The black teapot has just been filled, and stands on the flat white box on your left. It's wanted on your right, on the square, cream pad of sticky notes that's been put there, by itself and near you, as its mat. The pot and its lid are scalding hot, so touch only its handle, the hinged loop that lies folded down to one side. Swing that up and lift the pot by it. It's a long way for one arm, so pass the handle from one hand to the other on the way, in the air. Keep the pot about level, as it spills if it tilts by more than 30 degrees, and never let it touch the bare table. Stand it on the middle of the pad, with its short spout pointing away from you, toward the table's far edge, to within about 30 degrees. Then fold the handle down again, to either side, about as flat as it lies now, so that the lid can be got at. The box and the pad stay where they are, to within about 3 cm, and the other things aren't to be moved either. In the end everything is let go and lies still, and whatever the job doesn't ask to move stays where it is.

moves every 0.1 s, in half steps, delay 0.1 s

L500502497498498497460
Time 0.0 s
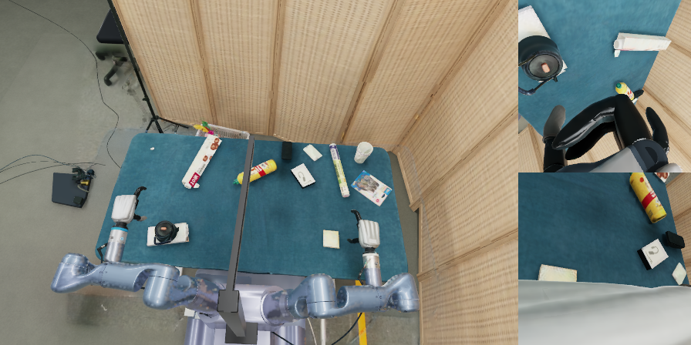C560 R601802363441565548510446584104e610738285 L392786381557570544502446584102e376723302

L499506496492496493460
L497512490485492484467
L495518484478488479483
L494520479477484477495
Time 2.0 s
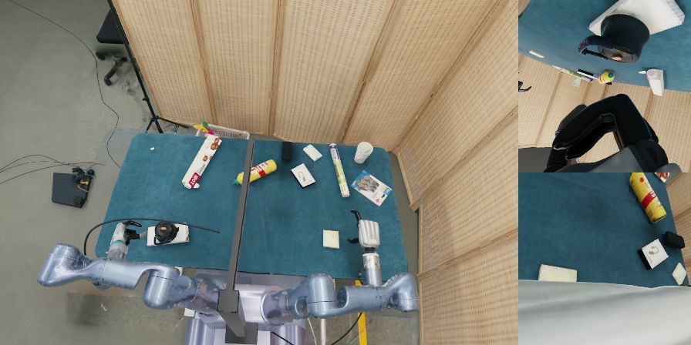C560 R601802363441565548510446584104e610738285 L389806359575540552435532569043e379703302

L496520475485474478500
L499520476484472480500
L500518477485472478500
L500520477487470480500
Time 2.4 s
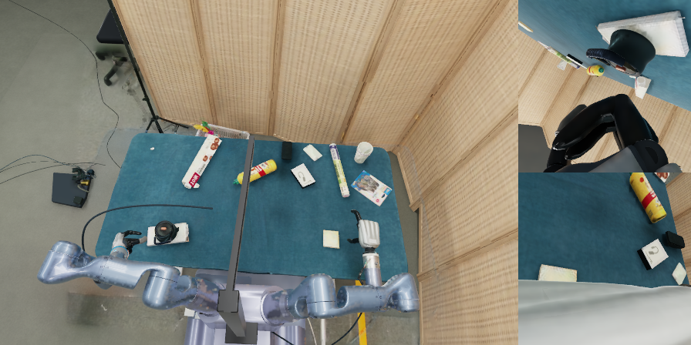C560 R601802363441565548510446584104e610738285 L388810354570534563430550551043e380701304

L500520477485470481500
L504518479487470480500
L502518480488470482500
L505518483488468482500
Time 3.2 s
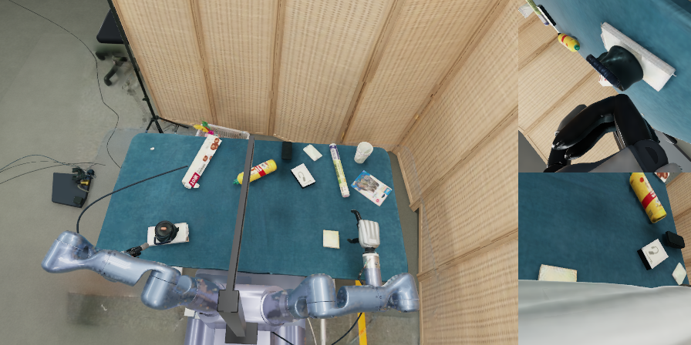C560 R601802363441565548510446584104e610738285 L389817347544532584433574507043e382700310

L513516490490466485500
L517516492489466486500
L516514495490466487500
L519512498493464488500
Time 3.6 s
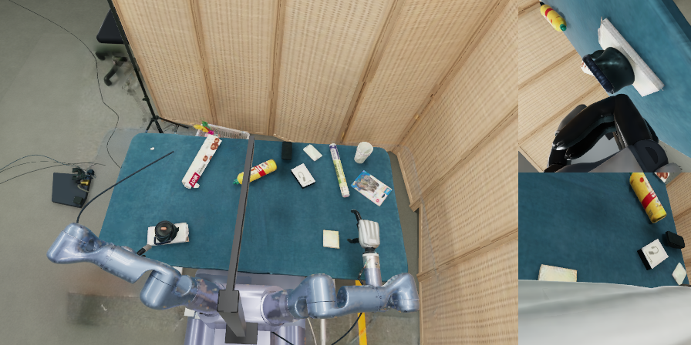C560 R601802363441565548510446584104e610738285 L391821345525535590442580486043e384700316

L520514497491464489500
L523512500491466489500
L525510503494464489500
L525510506495464491500
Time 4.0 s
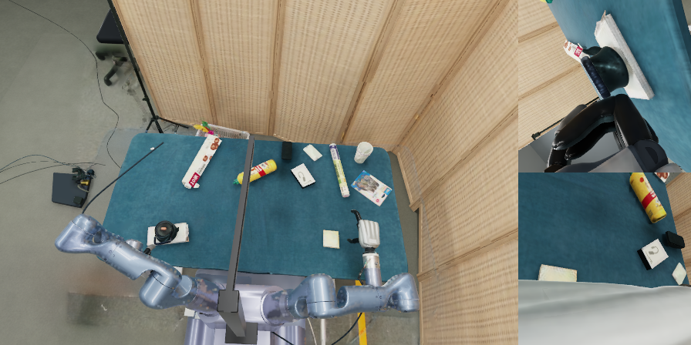C560 R601802363441565548510446584104e610738285 L395823345504538592455583467043e387701323

L527508509494464492500
L529506510495464494500
L530506512497464492500
L527504512498466494500
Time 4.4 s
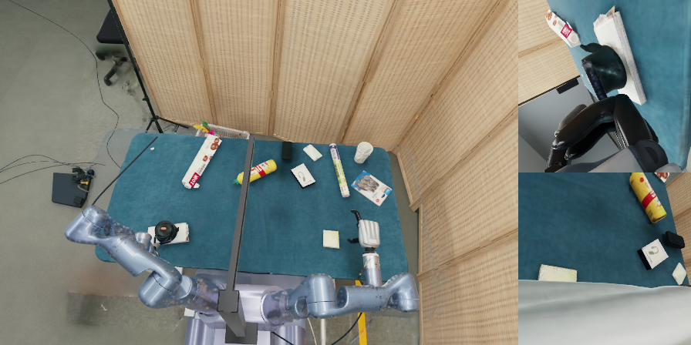C560 R601802363441565548510446584104e610738285 L401825346481542589471584454043e391703329

L524502511499468496500
L516502508500480497500
L512500506502484499500
L512500506502480499500
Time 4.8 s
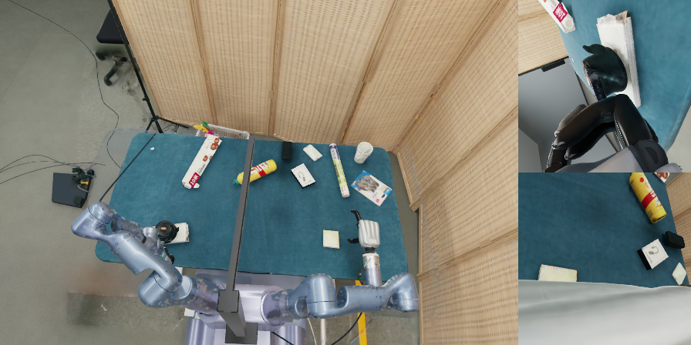C560 R601802363441565548510446584104e610738285 L405825348465543583483584449043e393704333

L517500505502480499500
L514500502503476498500
L514500499506472498500
L510500497504478499500
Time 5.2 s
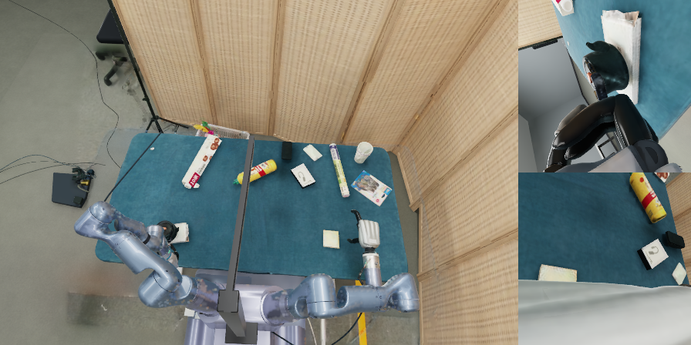C560 R601802363441565548510446584104e610738285 L407825348450542576494586449043e393706334

L507500499502488499500
hold
hold
hold
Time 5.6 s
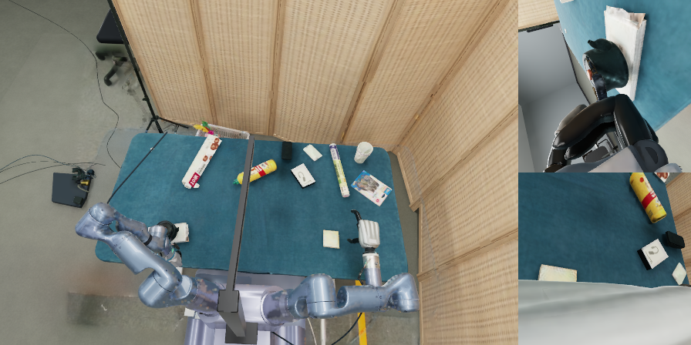C560 R601802363441565548510446584104e610738285 L409825348445541572498586450043e392708334

hold
L496506511
L493512523
L498508517
L500508513
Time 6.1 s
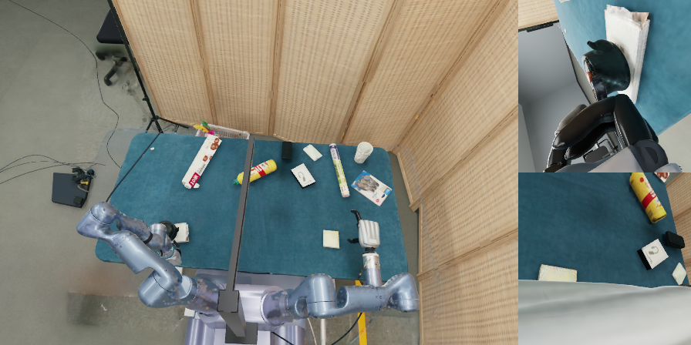C560 R601802363441565548510446584104e610738285 L407826351444541572498586450043e393709335

L498510517
L497508518
L500508513
L501506507
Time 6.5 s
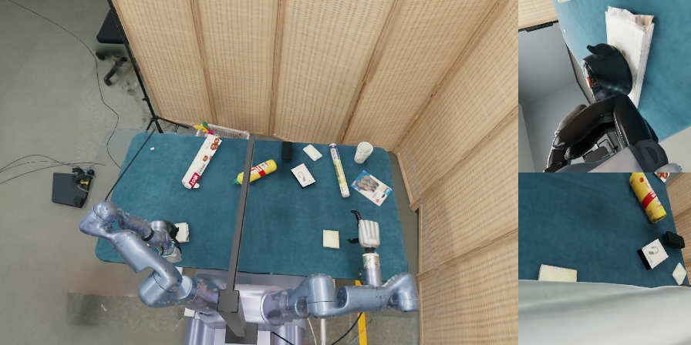C560 R601802363441565548510446584104e610738285 L407828354444541572498586450043e394709336

L499504508
L499506511
L499506511
L499506508
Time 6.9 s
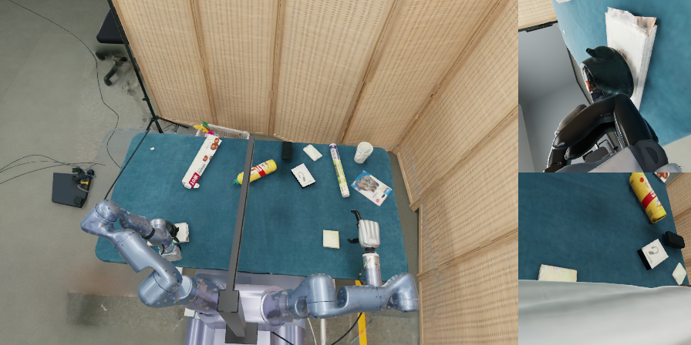C560 R601802363441565548510446584104e610738285 L406829356444541572498586450043e395710337

L501504504500500500460
L501500502500500500460
L501500502500502500491
hold
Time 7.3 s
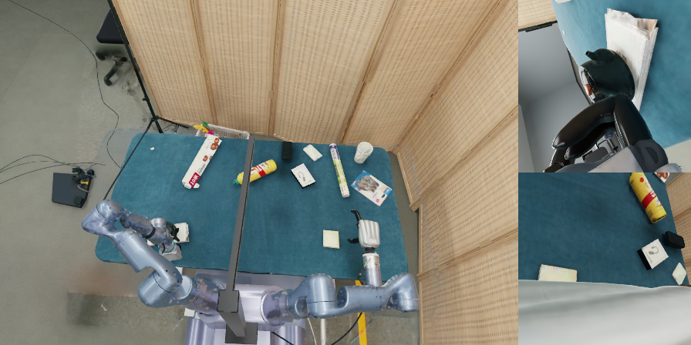C560 R601802363441565548510446584104e610738285 L406830357444541572498586450000e395710337

hold
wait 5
L501490502497500500500
L500480503492498499500
L497468510486496498500
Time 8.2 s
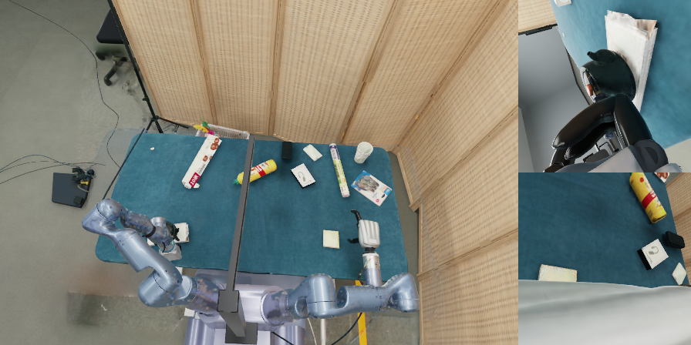C560 R601802363441565548510446584104e610738285 L406829357446543572498585448000e396709337

L496460514480494498500
L495458519477490500500
L496460524476490499500
L497468528475494497500
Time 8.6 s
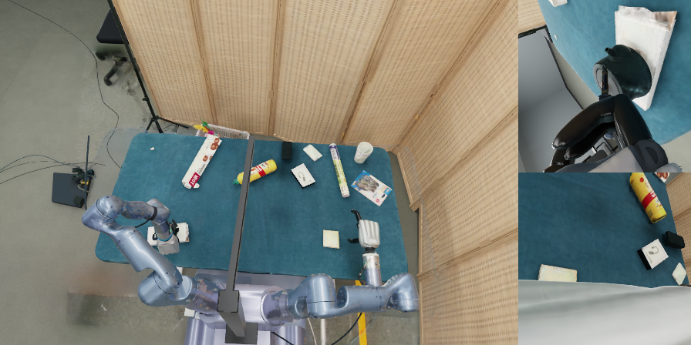C560 R601802363441565548510446584104e610738285 L406821361445553565499577436000e399704338

L496474531473494498500
L501480533473496498500
L500486536473496498500
L501490530476498499500
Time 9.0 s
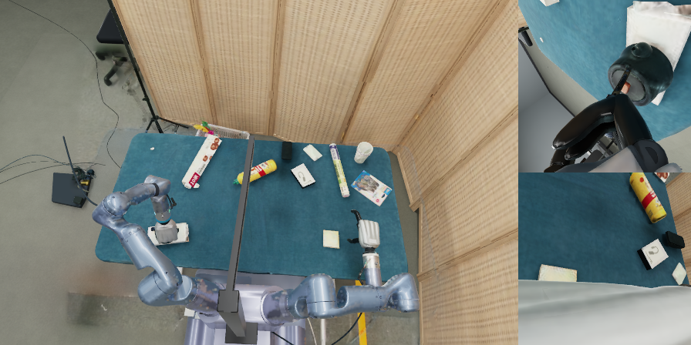C560 R601802363441565548510446584104e610738285 L404816370444564553501565424000e402709342

L503492526480498498500
L503484510489498499500
L503476500
L502462499
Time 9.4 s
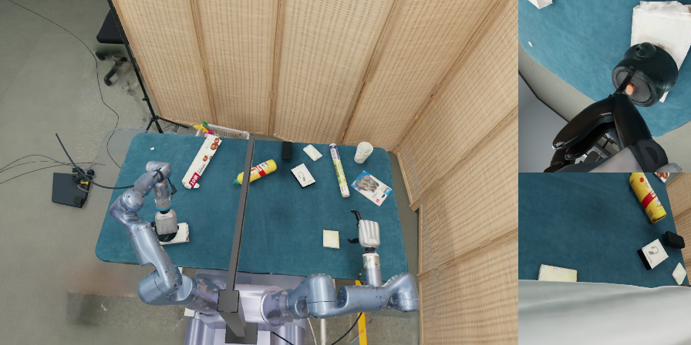C560 R601802363441565548510446584104e610738285 L404813374445570546502556417000e408715348

L500452500
L502458499
L500468500
L500482500
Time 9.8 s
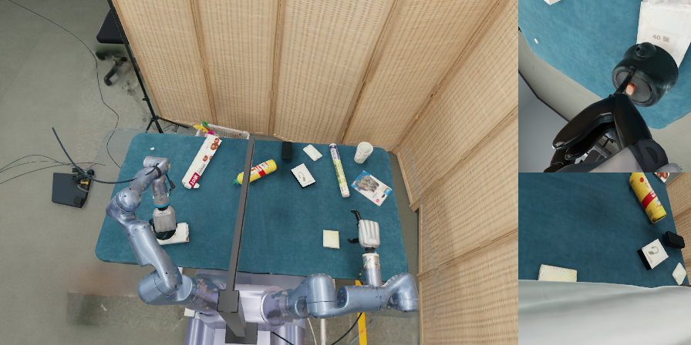C560 R601802363441565548510446584104e610738285 L404806374445570546502556417000e407711347

L500492500
hold
hold
R494498505500498500460 L506496501498504501500
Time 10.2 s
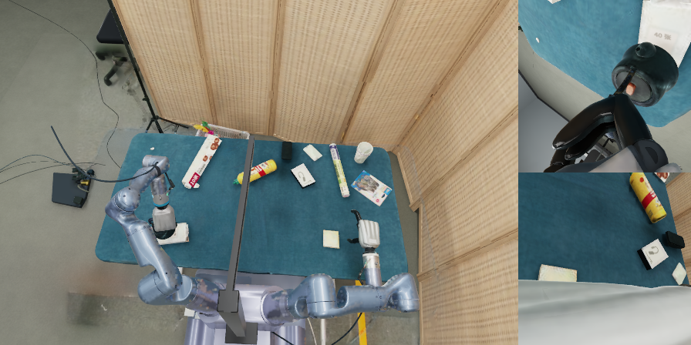C560 R601802363441565548510446584104e610738285 L404804374444570545502556417000e407710347

R487496510497498500460 L511494501497508500500
R471494521496496501466 L524494504497518500500
R460490530496492501481 L533490507496526501500
R447486537493490501494 L545488508494532499500
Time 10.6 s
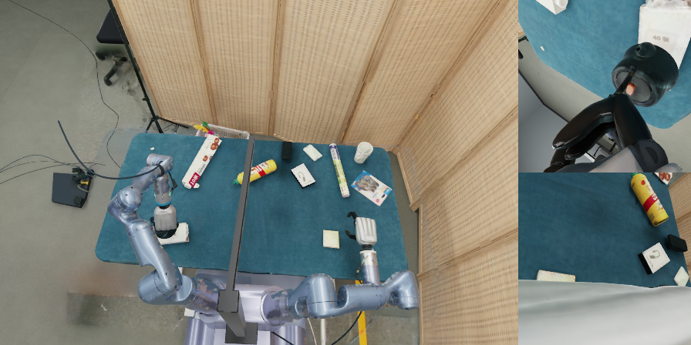C560 R597801366440565546508448585048e611736287 L407803375449570549495555416000e410710348

R446484541492490499500 L547490508493534501500
R463488527496494501500 L531494504496522501500
R463490527496494501500 L532494505497522502500
R451490534492492499500 L539492507495532504500
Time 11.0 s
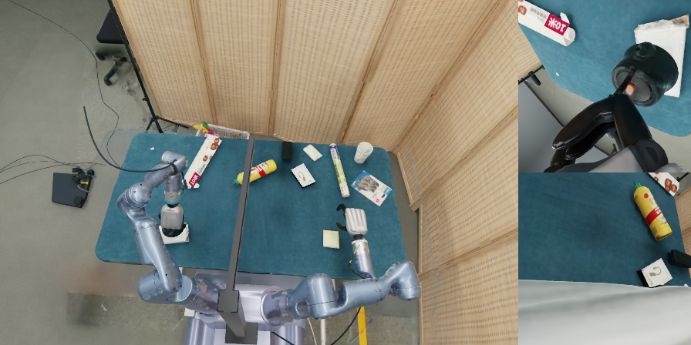C560 R587798373437567539503452587043e610731293 L415801376459572556478552417000e415710350

R460488527496492501500 L533494507496524501500
R462490525496492501500 L532496505496522501500
R451492531492492499500 L537494509495530504500
R457488526496492501500 L533496507496522501500
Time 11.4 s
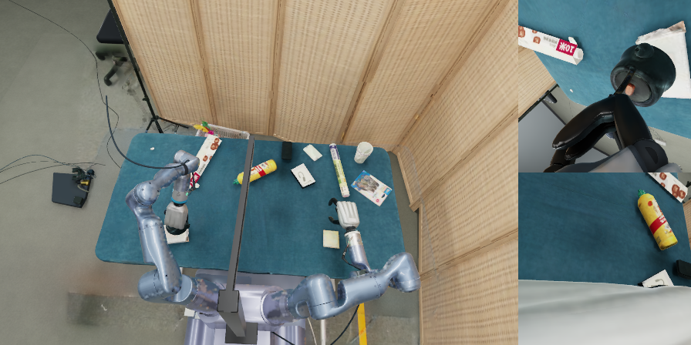C560 R579797379436569532498456590043e609728298 L423800378470574561461549422000e421710352

R460490524496492501500 L532496505497522502500
R451492531492492499500 L538496506495530504500
R459490525494494499500 L532498505497524502500
R460490524494494499500 L531496506497522505500
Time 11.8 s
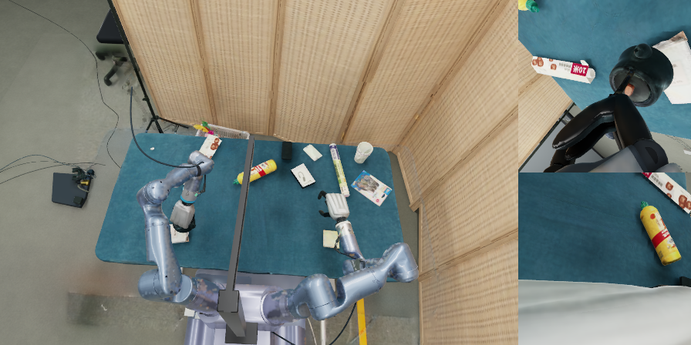C560 R569794384434571526492459591043e607724304 L430800379481575563447546429000e428711354

R450492530493490498500 L537496509495532507500
R455488523497492500500 L532498505497524502500
R458492521496494501500 L531498506497522502500
R447492527492492499500 L540498509497530505500
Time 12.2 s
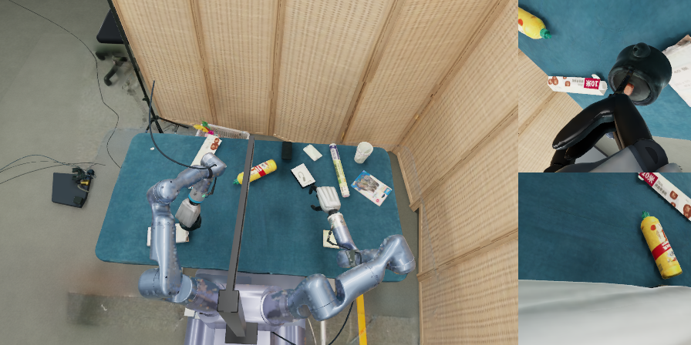C560 R561793389434572520487463592043e605721309 L437799381490576564434543438000e435711355

R456490522494492499500 L533498507498522504500
R457492519494492499500 L531498506498522504500
R446494525493492498500 L537496509498530507500
R455490520497492500500 L532498505498522504500
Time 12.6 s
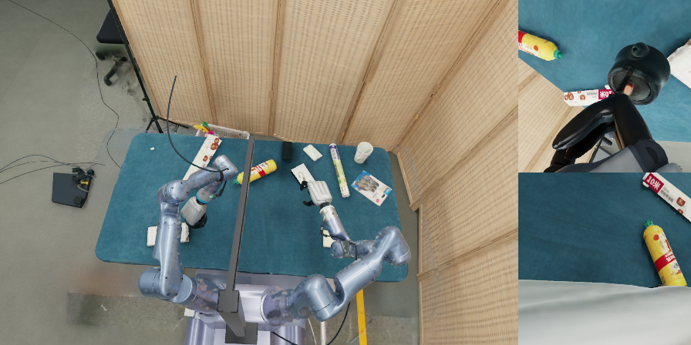C560 R551792394434574513482467593043e602718315 L445799382500578563422540451000e442713355

R454492516496492501500 L531498506498522504500
R443496522493492498500 L536498510498530507500
R452492517496492498500 L531498506498522504500
R454496513494492499500 L531498506501522504500
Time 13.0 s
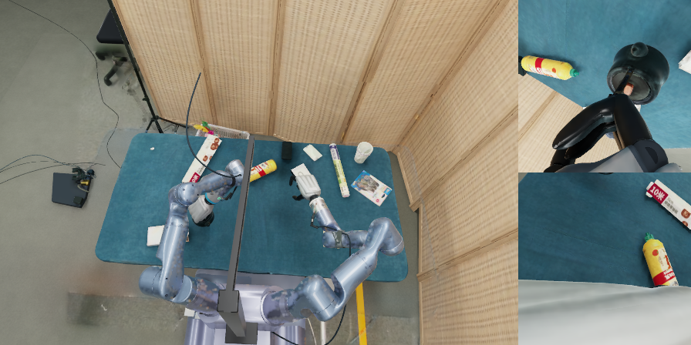C560 R541790398434574507476470592043e597716321 L452799384510579561414537466000e450714355

R444496519492492499500 L539498510499530506500
R452494513494492499500 L532500505498524504500
R453496509496492498500 L532498508501522504500
R443500512492492496500 L542498510501532507500
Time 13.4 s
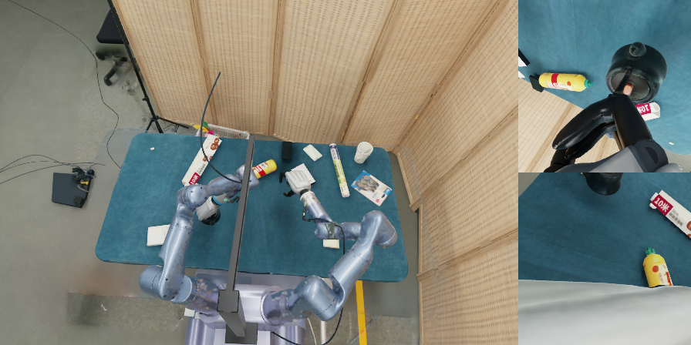C560 R531789401434575500471475592043e592714326 L459799385518580557408535481000e456714353

R431496509492488496500 L553500512501538507500
R435498505493488498500 L553500512501538507500
R444502501493488498500 L551498513502538506500
R450502499492488496500 L551498513502538506500
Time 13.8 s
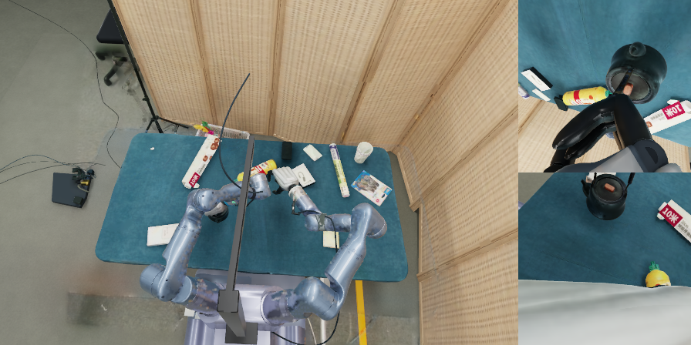C560 R519789403436577491463480591043e585711331 L470799387529581550405530507000e464716351

R459502497492488496500 L551500513503538508500
R465504495492488496500 L553500512503536508500
R471504492492488496500 L551500513503536508500
R473502491493488495500 L550500514505538506500
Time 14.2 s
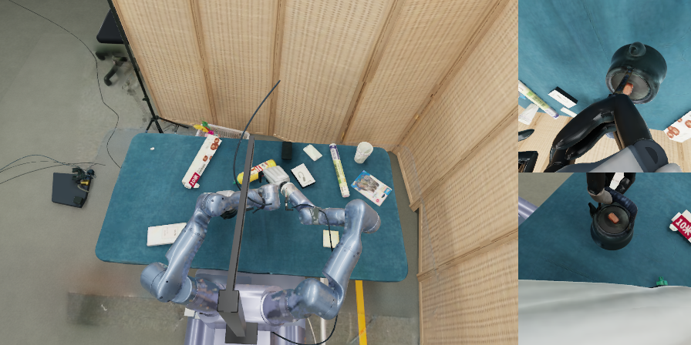C560 R511789402440577481455487588043e581709334 L480799389538583542409526533000e471716347

R477502493493488495500 L543500512505538506500
R482502494493490495500 L537500511505536506500
R490500497495494497500 L522498508502522503500
R489500496495492497500 L518498506502522503500
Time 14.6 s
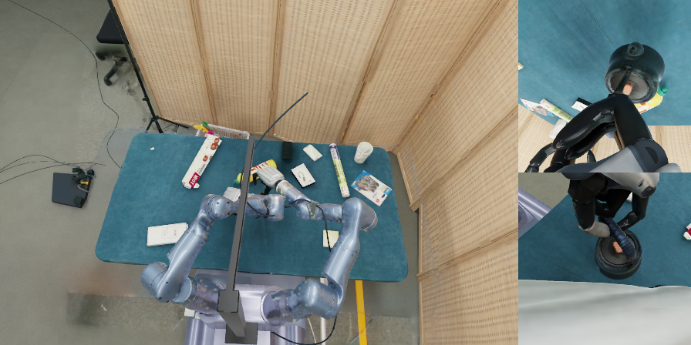C560 R507790400444578473448492585043e579707334 L489799390544583533419521555000e474716345

R490502497495492497500 L521498507504528505500
R492500496498494497500 L516498508505522503500
R492500496498492497500 L512496508505522503500
R491502495495492497500 L512496508505526503500
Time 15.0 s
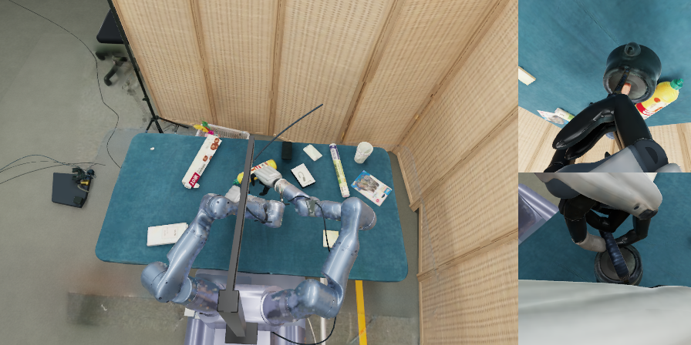C560 R505790400447579468444496583043e578707335 L492800391547584527429518568000e474714345

R492502496495492497500 L512496508504524502500
R492502493495492497500 L512498508504524502500
R492502496495492497500 L512498508505526503500e494482499
R495502497498494497500 L508498507504520502500e496484498
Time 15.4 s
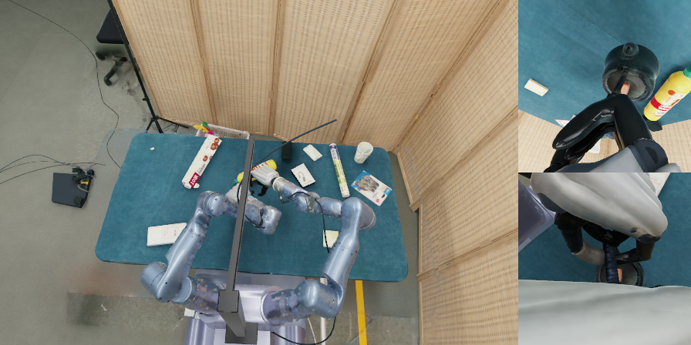C560 R503790399451579462439500580043e578707335 L495800391550585519443515580000e472712346

R496502498499496498500 L508494507503512500500
R498502497 L505496506
L501496504
hold
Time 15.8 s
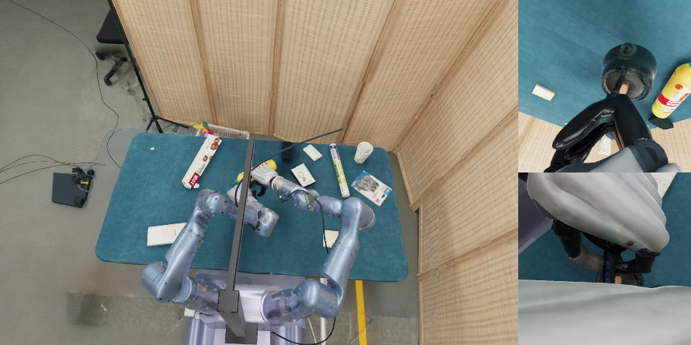C560 R503791398453579461437502578043e578708335 L496800392551585516449514585000e471710346

L500498503
L500498503
L500498503
hold
hold
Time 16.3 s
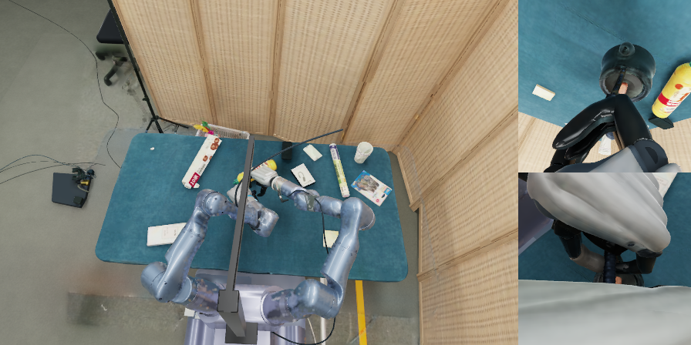C560 R503791398453579460437502578043e578708335 L496799392551585516449514585000e471710346

hold
hold
hold
hold
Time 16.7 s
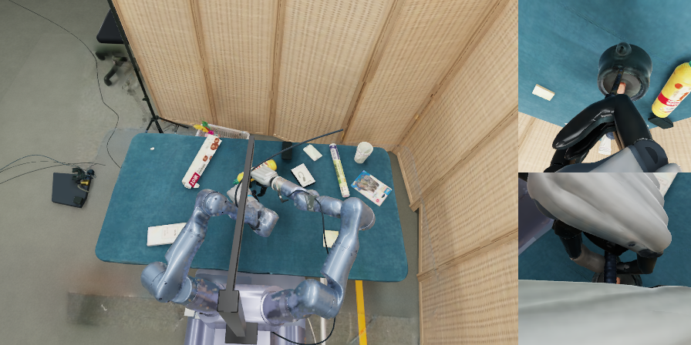C560 R503791398453579460437502578043e578708335 L496799392551585517449514585000e471710346

hold
hold
hold
hold
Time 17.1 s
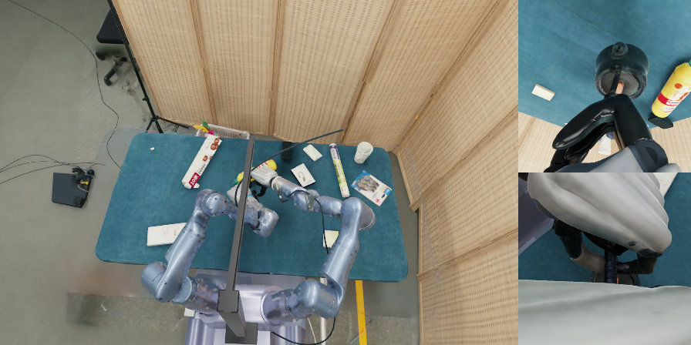C560 R503791398453579460437502578043e577708335 L496799392551585517449514585000e471710346

R494510499
R488522497
R487532493
R491532492
R493524495
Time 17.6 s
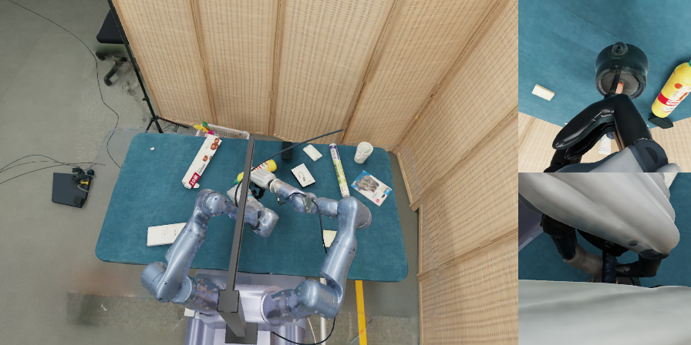C560 R501795397453579460438502578043e576710337 L496799392551585517449514585000e471710346

R495520497
R498518497
R499516498
R500510500500500500460
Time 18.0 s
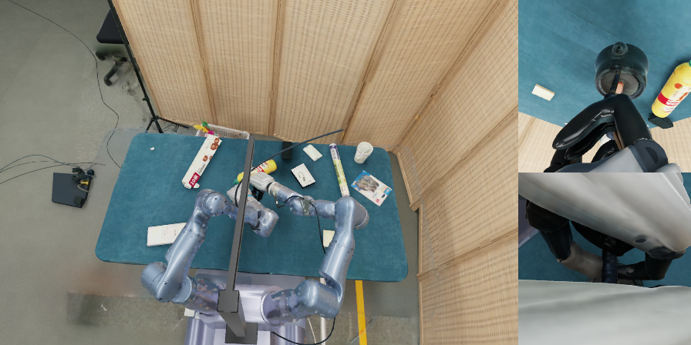C560 R500799396453579460437502578043e575713338 L496799392551585517449514585000e471710346

R500504500500500500460
R501500502500500500492
hold
hold
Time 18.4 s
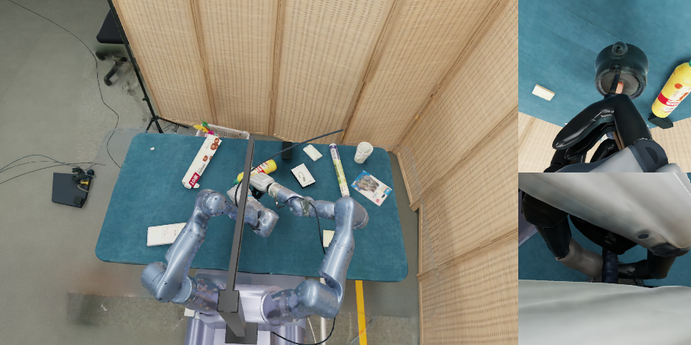C560 R500800397453579460437502578000e575713338 L496799392551585517449514585000e471710346

hold
R500494500
R500488500
R500484500
R499484498
R497490500
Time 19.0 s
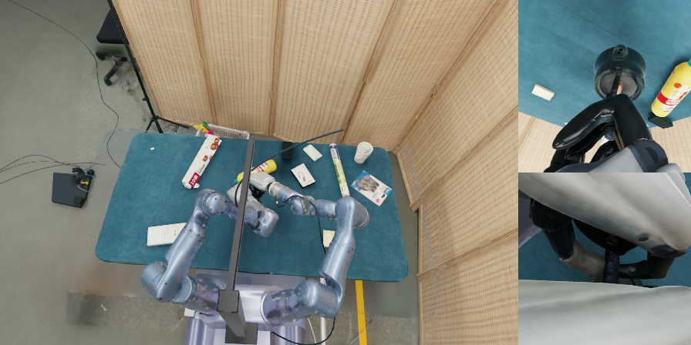C560 R500798396453579460437502578000e575712338 L496799392551585517449514585000e471710346

R497494502
hold
hold
hold
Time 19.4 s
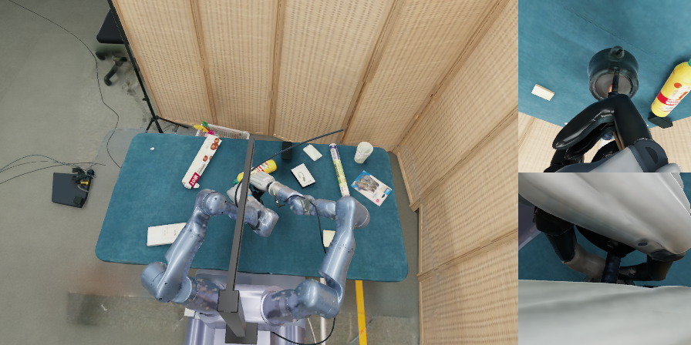C560 R500798396453579460437502578000e575711338 L496799392551585517449514585000e471710346

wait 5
L500500500500500500538
L500500500500500500538
L500500500500500500521
L500500500500500500505
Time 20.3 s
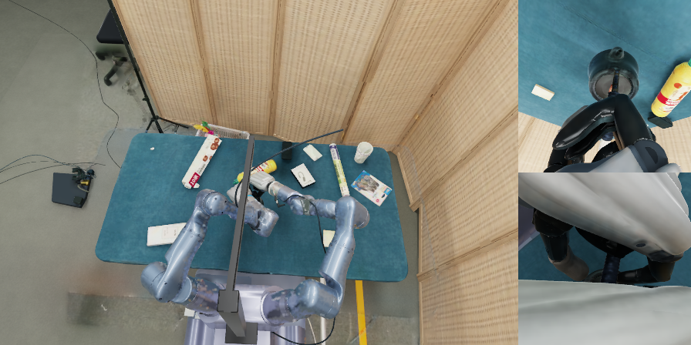C560 R500797396453579460437502578000e575711338 L496799392551585517449514585030e471710346

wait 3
L500498500
L498496501
L493474501
L486456498
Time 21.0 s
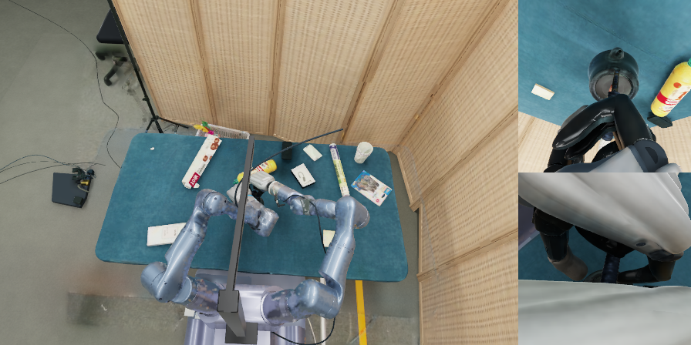C560 R500797397453579460437502578000e575711338 L496798392551585517449514585031e470709346

R508500497499504498500 L474444493
R513500494499506498500 L465442482
R509502495 L472460487
R519504492498512497500 L469464484
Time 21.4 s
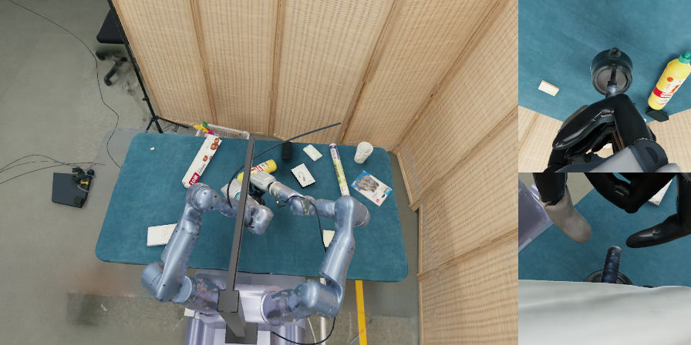C560 R501797396452579461439502580000e574708337 L491788390551585517449514585031e465700346

R528502488499518496500 L459458474
R534502488498518494500 L456456474
R547502485495526494500 L461462477
R561502480495534494500 L465466479
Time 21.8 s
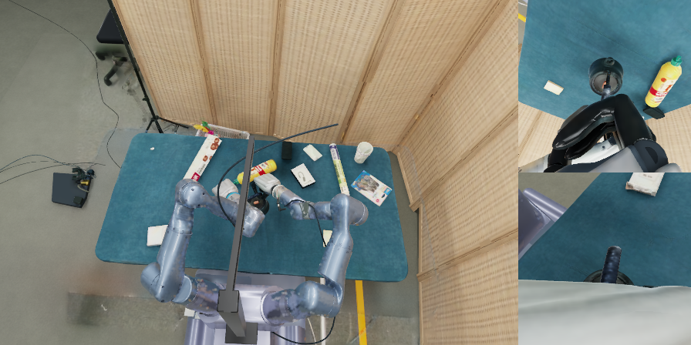C560 R507797394449579466450505587000e570702336 L483780385551585517449514585031e458693345

R568504476494538492500 L481478489e476490501
R568504476494538492500 L495492497e489502506
R567502478494538492500
R568504479494538492500
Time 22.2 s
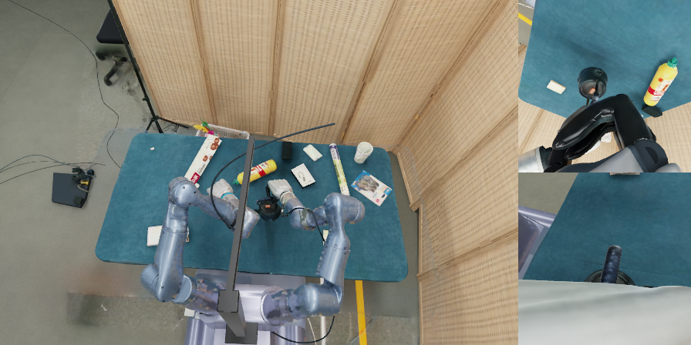C560 R520797389445580477476511596000e565694334 L480777383551584517449514585031e454690344

R567504478492538493500
R567504478492538493500
R567504478492538496500
R567504478492538496500
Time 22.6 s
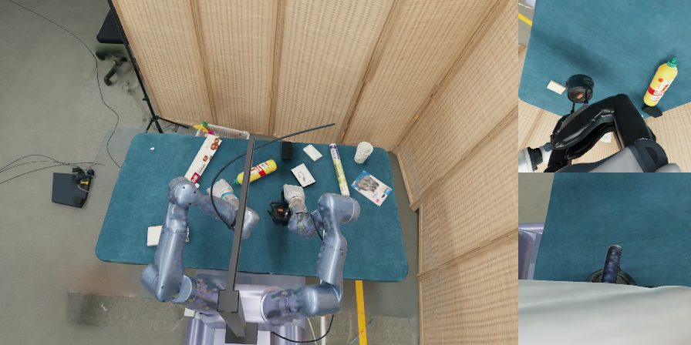C560 R533798385443582488504517598000e560690333 L480777383551585517449514585031e454690344

R567506475492538496500
R565506476490536497500
R565508476490536497500
R565508476492538499500
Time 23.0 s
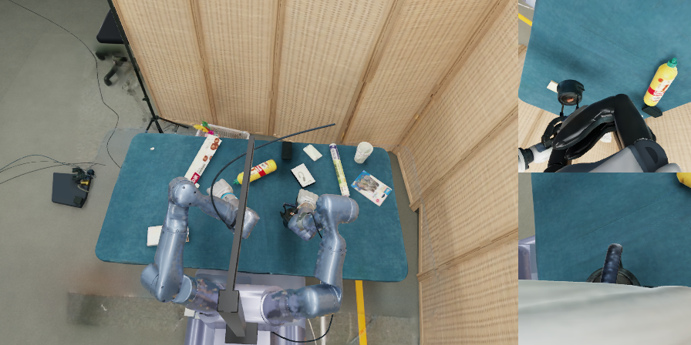C560 R547799380443582499530523593000e558688331 L480777383551585517449514585031e454690344

R565508476490538500500
R566508481490538500500
R563510480491536502500
R564512477491536502500
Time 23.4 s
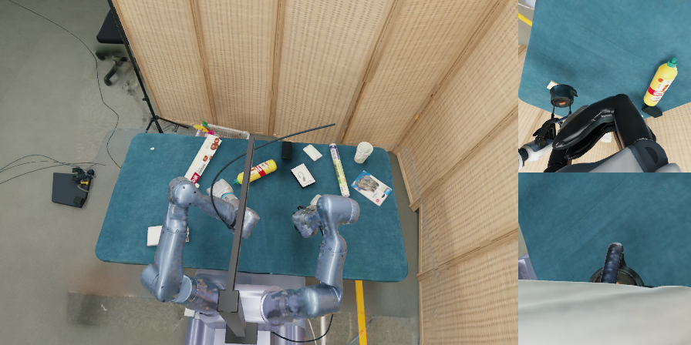C560 R560800376444582509554528579000e559687330 L480777383551585517449514585031e454690344

R567514475491538502500
R565516476491538505500
R561518477491538505500
R558518480492538503500
